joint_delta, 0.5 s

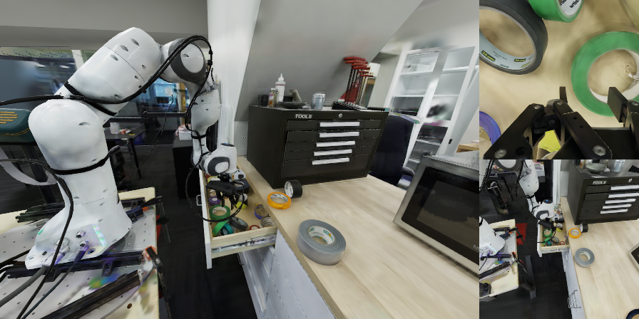R joints 15 44 -1 -130 -1 175 -22, 467 124 -90, 0 0 -100, -61 79 0, 46. Camera 177 -538 457, 44 82 -36, 89 -46 3

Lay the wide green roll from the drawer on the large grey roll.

R492546500519498528497501
